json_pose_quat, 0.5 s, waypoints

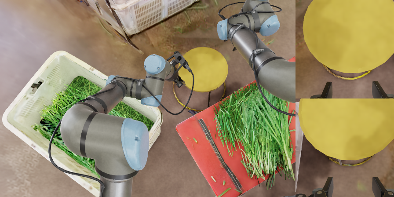R 781 -345 320, -14 27 -95, 89 45 0, 62. L 642 -70 329, 17 -33 -93, -88 -47 0, 61. Camera 147 -21 1496, 33 9 -94, -10 -99 -13
{"right": {"position": [0.781, -0.345, 0.320], "rotation": [0.129, -0.516, -0.843, -0.079], "gripper": 0.062}, "left": {"position": [0.642, -0.070, 0.329], "rotation": [0.097, 0.841, -0.506, 0.161], "gripper": 0.061}}

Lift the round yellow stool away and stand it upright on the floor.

{"right": {"position": [0.783, -0.345, 0.283]}, "left": {"position": [0.642, -0.070, 0.282], "rotation": [0.097, 0.842, -0.506, 0.161], "gripper": 0.062}}
